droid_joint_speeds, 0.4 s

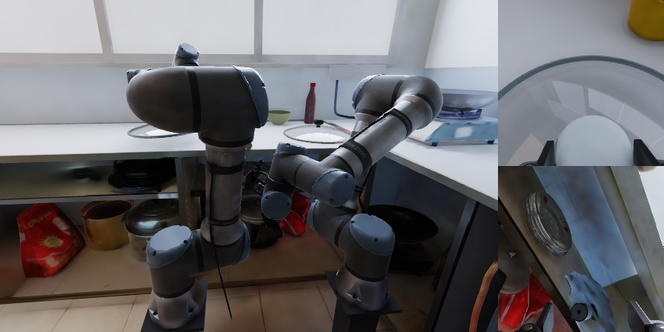R joints 24 -69 -135 -139 37 100, 283 -59 569, 96 -20 -18, 8 -44 90, 70. L joints -73 -76 -101 -56 105 -18, 524 361 761, 49 41 -77, 64 -77 0, 73. Camera -554 122 935, 93 -9 -35, -10 -100 0

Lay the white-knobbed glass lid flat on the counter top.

[-0.15, -0.03, -0.02, 0.21, -0.02, -0.08, 0.20, 0.02, -0.04, -0.04, 0.09, -0.01, 0.02, 0.62]
